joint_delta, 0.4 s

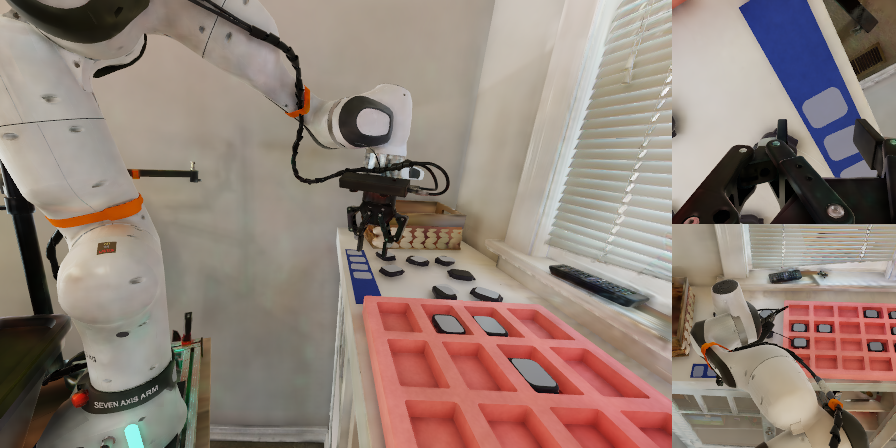R joints 12 -14 -7 -129 -2 114 -36, 466 31 71, -4 -1 -100, -65 76 2, 56. Camera 150 -474 286, 39 89 -26, 92 -38 7

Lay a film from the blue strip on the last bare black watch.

R517490500438500572406499
